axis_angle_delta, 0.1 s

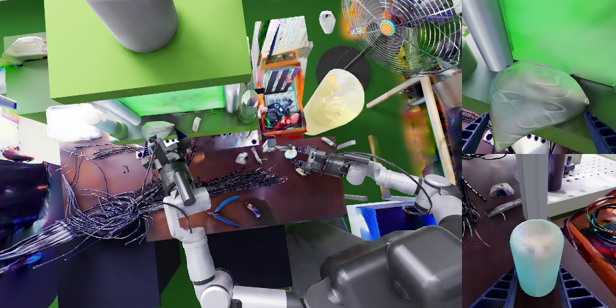R 426 10 24, 60 72 -35, 77 -64 0, 41. L 643 461 356, 88 6 -48, 7 -100 0, 103. Camera 407 302 1316, 10 -4 -99, -39 -92 0

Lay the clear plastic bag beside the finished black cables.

right position: 0.0 0.0 0.0; gripper: 0.0
left position: 1.6 0.2 -0.7; rotation: -0.59 -0.71 0.39 0.4; gripper: 10.3
